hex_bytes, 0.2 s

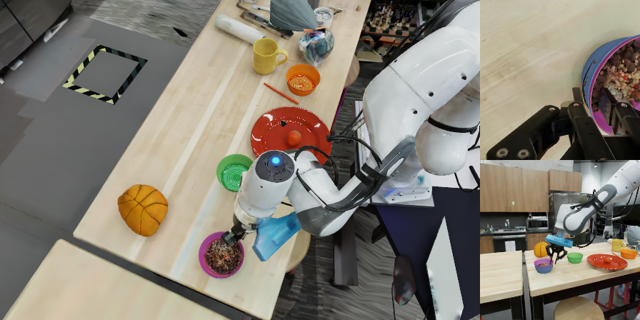R -9 846 198, -20 97 -16, -73 -26 -64, 25. Camera 904, 0 89 45, 100 1 0

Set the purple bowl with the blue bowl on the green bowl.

7FF800811800800800BA2
